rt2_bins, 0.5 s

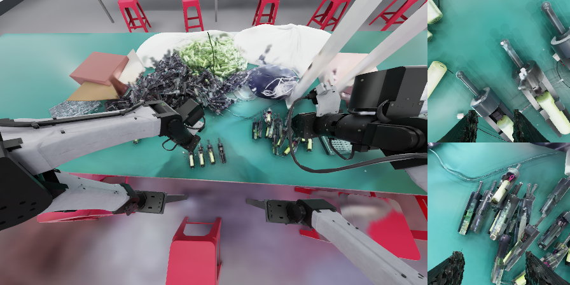R 284 -268 216, 61 14 -78, 22 -97 1, 46. L 241 116 66, 9 -6 -99, -43 -90 1, 28. Camera 48 -14 563, 39 5 -92, 6 -100 -3

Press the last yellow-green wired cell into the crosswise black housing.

0 128 128 128 128 128 128 131 137 156 130 134 122 72 178
